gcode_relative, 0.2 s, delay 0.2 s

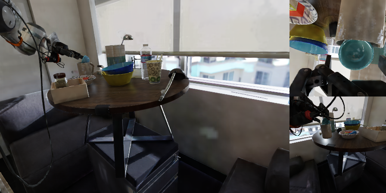R 641 300 128, 43 -77 -48, 82 55 -14, 81. Camera 55 -615 228, 75 56 -35, 58 -81 -6

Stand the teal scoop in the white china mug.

G91 G1 X-14.2 Y25.5 Z17.6 A-0.3 B0.0 C-0.1 S88.8
